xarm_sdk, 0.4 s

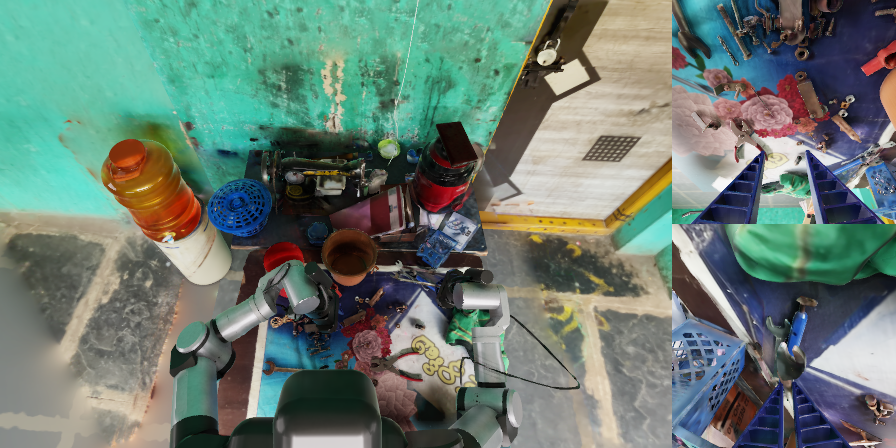R 503 -367 68, 43 8 -90, -83 42 -36, 10. L 373 -46 149, -3 -31 -95, 100 -8 0, 40. Camera 33 -45 1310, 50 1 -87, -1 -100 -1
right.set_servo_cartesian([503.2, -366.9, 67.7, -158.2, 14.3, -111.0])
right.set_gripper_position(83)
left.set_servo_cartesian([373.4, -46.3, 149.4, -179.8, 18.3, 85.7])
left.set_gripper_position(325)

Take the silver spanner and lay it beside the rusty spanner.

right.set_servo_cartesian([499.7, -364.8, 81.2, -157.1, 14.6, -110.9])
right.set_gripper_position(0)
left.set_servo_cartesian([373.5, -46.1, 149.2, -179.8, 18.3, 85.8])
left.set_gripper_position(328)
